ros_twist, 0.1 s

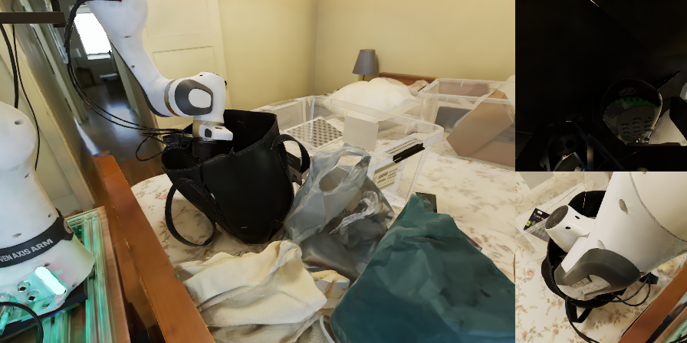R 378 74 106, -31 -24 -92, 54 75 -38, 73. Camera 195 -548 545, 45 74 -51, 84 -54 -4

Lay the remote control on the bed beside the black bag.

twist: {linear: {x: -0.010, y: -0.008, z: -0.029}, angular: {x: 0.00, y: 0.00, z: 0.00}}
gripper: {position: 0.074}
